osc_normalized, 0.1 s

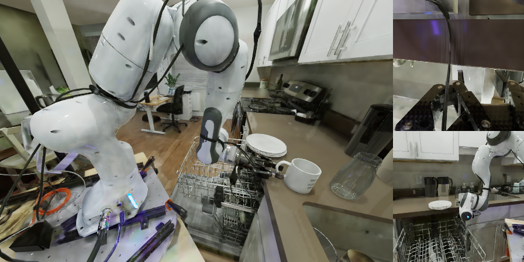R 514 -315 36, 38 -92 -1, 92 38 0, 46. Camera 27 -416 404, 52 72 -45, 81 -59 0

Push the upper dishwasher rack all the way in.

[-0.049, 0.123, 0.002, 0.011, 0.032, -0.002, -0.01]
